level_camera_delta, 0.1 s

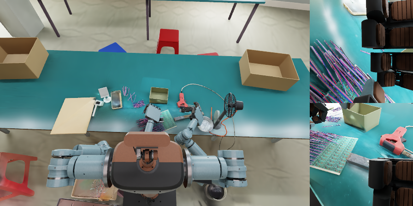R 256 1097 624, -75 58 31, -65 -61 -46, 144, tips -79 -43 124, -125 -203 92, -100 -217 86, -14 -82 62, 5 -92 53. L -2 1157 623, -41 90 14, -7 -19 98, 0, tips -72 87 95, -66 99 98, -38 89 79, -12 83 62, 8 92 54. Camera 1219, 1 85 53, 100 -2 0

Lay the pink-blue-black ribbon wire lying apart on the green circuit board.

R502496503500500500501t500500500i500500500m500500500r500500500l500500500 L502492497491507495507t500499501i499502501m494521521r500500500l500500500
